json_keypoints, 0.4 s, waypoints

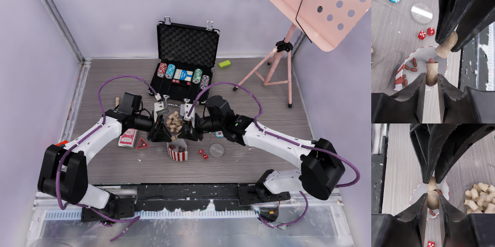R 217 3 186, 13 91 -40, 99 -13 2, 16. L 225 47 152, -12 -89 -43, -92 -6 39, 18. Camera -154 18 955, 47 -4 -88, -10 -99 0
{"right": {"points": [201.0, -105.8, 233.9, 198.7, 5.4, 185.6, 234.4, 0.6, 186.2]}, "left": {"points": [239.8, 154.0, 203.9, 208.1, 45.4, 159.5, 242.8, 47.8, 144.9]}}

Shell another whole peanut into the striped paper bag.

{"right": {"points": [200.6, -79.4, 244.1, 195.1, 2.2, 154.8, 227.4, -2.4, 154.5]}, "left": {"points": [236.6, 146.9, 217.0, 216.9, 37.8, 167.9, 225.2, 54.8, 139.0]}}
